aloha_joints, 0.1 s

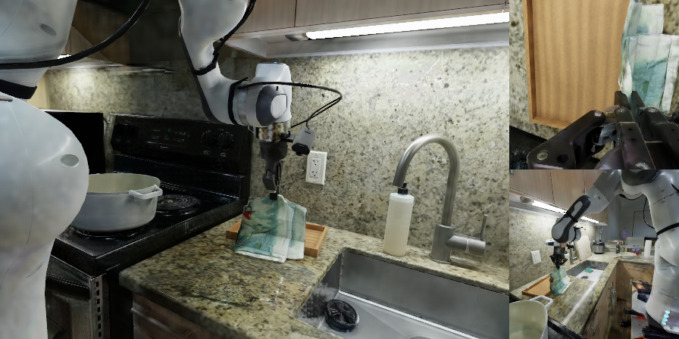R joints 1 16 2 -118 3 149 -102, 653 38 155, 25 4 -97, -94 -22 -25, 9. Camera -77 -314 377, 85 49 -19, 51 -86 5
[0.015, 0.277, 0.040, -2.054, 0.048, 2.601, -1.781, 0.10]

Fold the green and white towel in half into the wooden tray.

[0.009, 0.354, 0.057, -1.875, 0.079, 2.553, -1.790, 0.00]
